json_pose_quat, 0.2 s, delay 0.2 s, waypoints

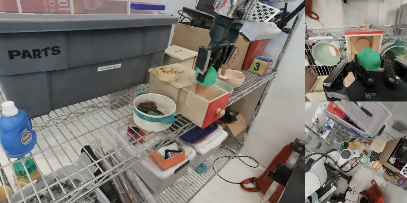R 630 -96 141, 12 2 -99, 0 100 2, 56. Camera 357 382 353, 61 -60 -51, -65 -75 10
{"arm": {"position": [0.630, -0.096, 0.141], "rotation": [0.060, 0.001, 0.998, 0.010], "gripper": 0.056}}

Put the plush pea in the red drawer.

{"arm": {"position": [0.622, -0.100, 0.115], "rotation": [0.060, -0.008, 0.998, 0.003], "gripper": 0.016}}
